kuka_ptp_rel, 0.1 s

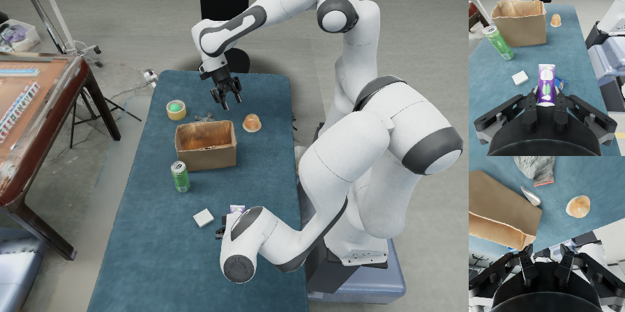R joints 14 13 -20 -115 25 96 -24, 465 -203 214, -43 40 -81, -62 -78 -6, 62. L joints 2 -1 26 -147 -43 121 98, 386 316 152, 8 -64 -77, -99 -11 -1, 33. Camera 344 744 1101, 7 -60 -79, -99 -12 0

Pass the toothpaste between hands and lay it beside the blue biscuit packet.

R: PTP_REL {A1 -0.30, A2 3.45, A3 0.25, A4 3.53, A5 -0.02, A6 -1.10, A7 -1.67}
R: GRIP(62.3)
L: PTP_REL {A1 1.24, A2 3.62, A3 -0.48, A4 2.42, A5 -1.79, A6 -1.36, A7 2.20}
L: GRIP(0.0)
